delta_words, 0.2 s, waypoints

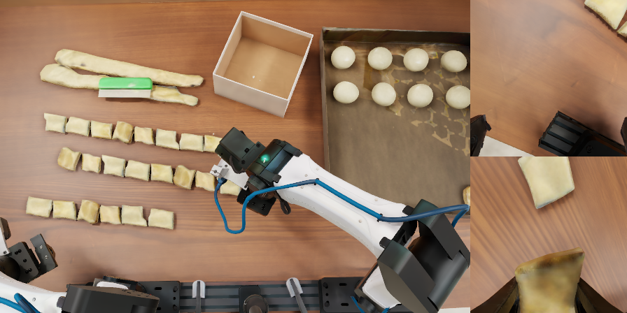R 47 832 172, -3 100 3, 47 -1 88, 37. L -406 791 22, -9 98 17, 86 -1 51, 94. Camera 919, -1 96 29, 100 1 0

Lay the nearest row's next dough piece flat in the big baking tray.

R right 42 up 1 away 10 tipnear 1 cw 5 tipright 1 close 1 L right 0
